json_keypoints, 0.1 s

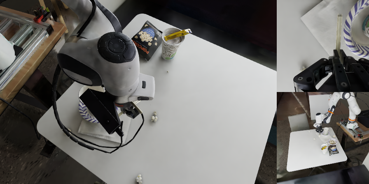R 581 -9 60, -3 2 -100, -90 44 4, 9. Camera 712 -207 653, -17 42 -89, 92 38 1
{"arm": {"points": [585.5, -11.5, 179.7, 594.4, -15.0, 59.2, 568.3, -2.4, 60.4]}}

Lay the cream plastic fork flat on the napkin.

{"arm": {"points": [574.5, 20.6, 193.0, 583.3, 18.0, 73.0, 563.8, 22.5, 73.1]}}
